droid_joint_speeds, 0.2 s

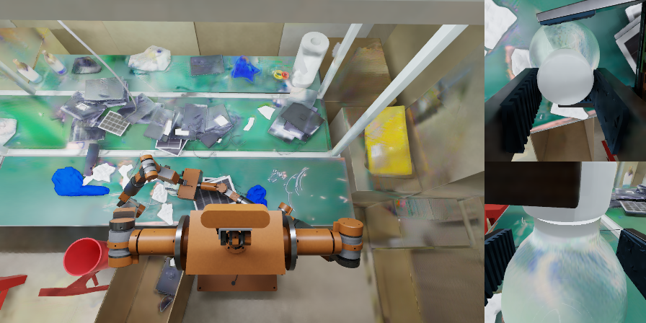R joints 121 -114 -144 -44 96 25 -89, 315 352 141, 16 97 -19, 99 -16 0, 69. L joints -109 -69 126 -142 -44 138 -48, 310 353 189, 0 0 -100, -32 -95 0, 35. Camera -33 -8 1342, 36 -1 -93, 0 -100 1

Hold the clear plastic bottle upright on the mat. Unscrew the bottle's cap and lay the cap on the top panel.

[0.00, 0.00, 0.00, 0.00, 0.00, 0.00, 0.01, 0.27, 0.03, -0.14, -0.08, 0.02, 0.10, 0.14, -0.41, 0.67]
